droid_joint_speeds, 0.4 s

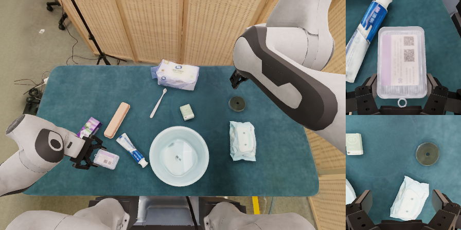R joints 19 -11 -21 -129 -5 118 -64, 486 -274 312, 0 0 -100, 34 -94 0, 78. L joints -9 -18 37 -171 -11 138 98, 237 296 94, -14 -40 -90, -95 31 1, 58. Camera 139 -24 858, 37 1 -93, 3 -100 0

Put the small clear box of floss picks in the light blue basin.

[0.00, 0.00, 0.00, 0.00, 0.00, 0.00, 0.00, 0.08, -0.03, 0.00, 0.02, 0.00, 0.01, 0.01, -0.01, 0.79]
